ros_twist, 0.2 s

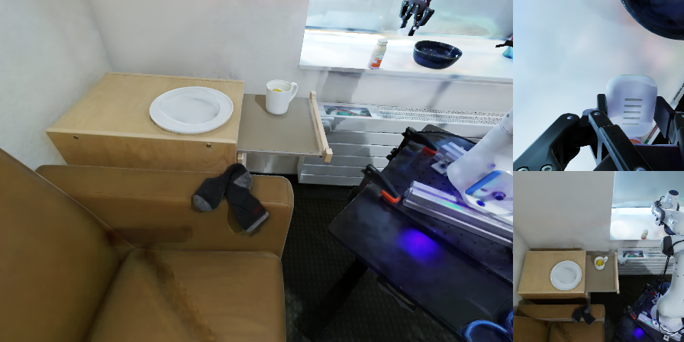R 466 -595 171, 2 -4 -100, -92 39 -3, 45. Camera 101 633 468, 47 -51 -72, -69 -72 6

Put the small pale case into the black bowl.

twist: {linear: {x: -0.209, y: -0.177, z: -0.005}, angular: {x: -0.14, y: -0.20, z: -1.24}}
gripper: {position: 0.004}
